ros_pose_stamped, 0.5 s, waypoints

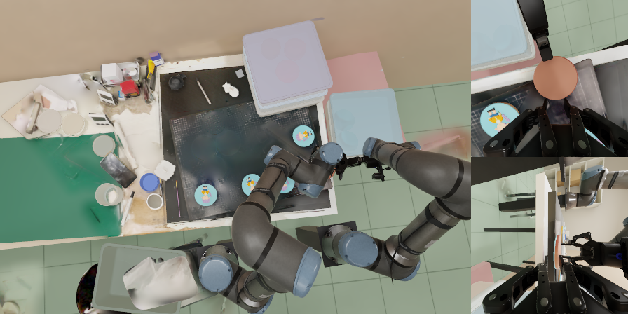R 320 -309 6, -1 97 -26, 0 26 97, 28. L 331 -200 19, 0 0 -100, -96 28 0, 41. Camera 177 140 1418, 17 -2 -98, -16 -99 -1
right_pose: {position: {x: 0.3195, y: -0.3094, z: 0.0061}, orientation: {x: 0.003, y: -0.793, z: -0.609, w: 0.004}}
right_gripper: {position: 0.0275}
left_pose: {position: {x: 0.3315, y: -0.1998, z: 0.0190}, orientation: {x: 0.600, y: -0.800, z: 0.000, w: 0.000}}
left_gripper: {position: 0.0405}

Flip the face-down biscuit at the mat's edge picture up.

right_pose: {position: {x: 0.3162, y: -0.2832, z: 0.0113}, orientation: {x: 0.003, y: -0.793, z: -0.609, w: 0.003}}
right_gripper: {position: 0.0270}
left_pose: {position: {x: 0.3126, y: -0.1949, z: 0.0176}, orientation: {x: 0.711, y: -0.704, z: 0.001, w: -0.002}}
left_gripper: {position: 0.0495}
